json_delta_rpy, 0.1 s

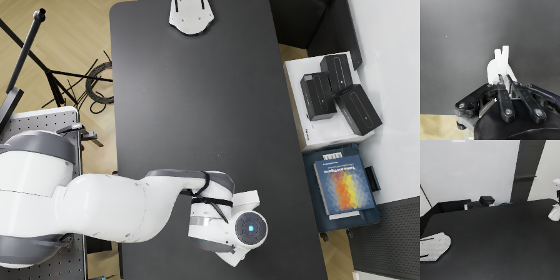R 639 -192 159, -1 0 -100, 100 0 -1, 11. Camera 550 -195 1247, 5 28 -96, 99 -17 0

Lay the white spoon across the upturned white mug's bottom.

{"arm": {"grip": 0.00}}
